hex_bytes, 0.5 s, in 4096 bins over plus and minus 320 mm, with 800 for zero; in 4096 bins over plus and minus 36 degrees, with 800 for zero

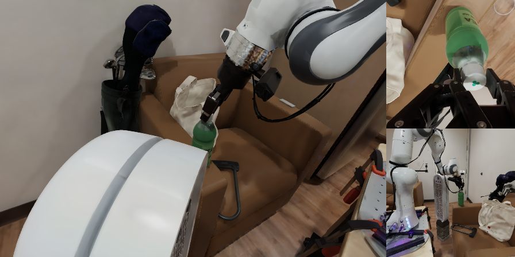R 68 279 453, -30 94 15, -47 -1 -88, 36. Camera 483, 6 59 80, 100 -9 0

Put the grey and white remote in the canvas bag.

7F37FF7D77FB7FA8055E8
